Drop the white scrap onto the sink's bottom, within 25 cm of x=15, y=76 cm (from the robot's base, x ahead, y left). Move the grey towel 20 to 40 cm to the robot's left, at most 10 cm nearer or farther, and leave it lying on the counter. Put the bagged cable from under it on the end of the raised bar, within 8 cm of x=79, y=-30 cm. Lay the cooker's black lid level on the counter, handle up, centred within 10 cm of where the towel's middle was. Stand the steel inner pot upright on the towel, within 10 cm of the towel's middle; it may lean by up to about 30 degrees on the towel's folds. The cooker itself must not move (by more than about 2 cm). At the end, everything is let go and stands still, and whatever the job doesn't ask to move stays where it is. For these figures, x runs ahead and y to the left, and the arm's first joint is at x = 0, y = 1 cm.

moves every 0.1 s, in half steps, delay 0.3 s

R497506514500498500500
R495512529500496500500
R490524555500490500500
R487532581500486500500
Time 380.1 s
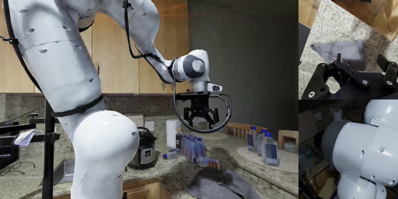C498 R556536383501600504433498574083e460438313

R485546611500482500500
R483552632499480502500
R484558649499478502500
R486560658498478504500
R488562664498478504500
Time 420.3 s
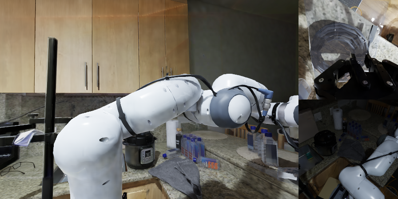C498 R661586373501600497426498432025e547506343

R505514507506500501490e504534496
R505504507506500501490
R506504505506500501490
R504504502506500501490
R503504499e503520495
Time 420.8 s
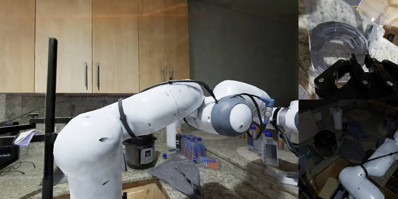C498 R661591373500600497426498432025e548511343

hold
hold
hold
hold
hold
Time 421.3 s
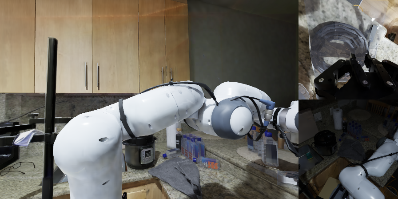C498 R662591374500600499427499432025e548512343

hold
hold
hold
hold
R503502499500500500530
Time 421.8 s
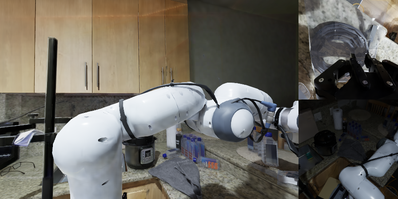C498 R662591374500600500426500432025e548514342

R503502499500500500530
R503502499500500500530e500506500
R497500501500500500521e499498502
R496478503499500502512e499482502
R496460504e496470503
R493428505e495444502
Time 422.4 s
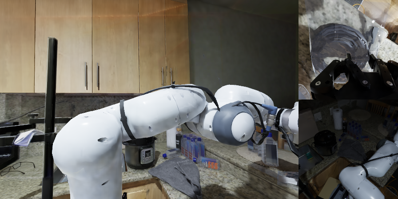C498 R663592373500600501427501432047e548515342

R489408508e492422503
R468404520e478356505
R454418522e469338505
R420416536e448296505
R382428553
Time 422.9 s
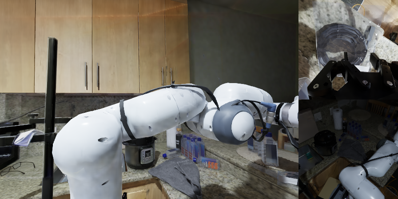C498 R663584374501600501427502432055e548513343

R349436566497504505500
R319446571496504504500
R293468567496504509500
R278486559493504510500
R277490552493504510500
